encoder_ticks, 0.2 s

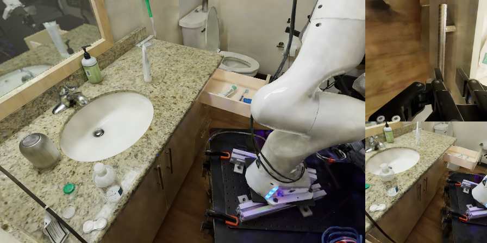R joints -104 25 -16 -128 58 132 -54, 483 -163 -35, 22 50 -84, 33 77 54, 25. Camera -356 276 608, 68 4 -73, 6 -100 0
865,2332,1871,592,2709,3546,1435,25

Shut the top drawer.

874,2334,1865,593,2705,3545,1438,25
